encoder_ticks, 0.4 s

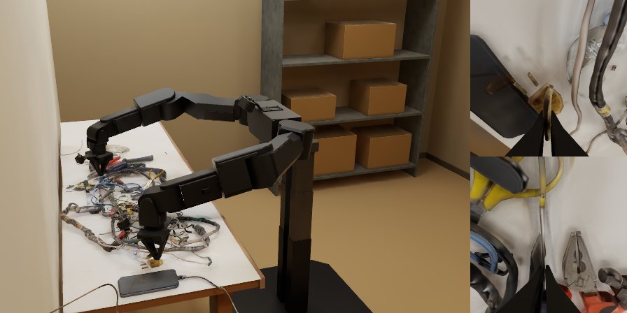R joints -92 28 114 -40 -103 23 76, 727 -301 20, -1 -1 -100, 55 -84 1, 3. L joints 99 -53 -116 60 98 -25 -77, 624 443 47, -3 1 -100, -50 -86 0, 6. Torso joints 140. Base. Camera 798 1705 798, -28 -90 -34, -95 30 0
1002,2367,3341,1592,878,2309,2915,3,3180,1446,729,2734,3168,1762,1167,6,140,0,0,2048

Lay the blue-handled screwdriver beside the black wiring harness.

935,2367,3327,1587,846,2309,3002,0,3248,1446,738,2728,3206,1756,1075,0,140,0,0,2048
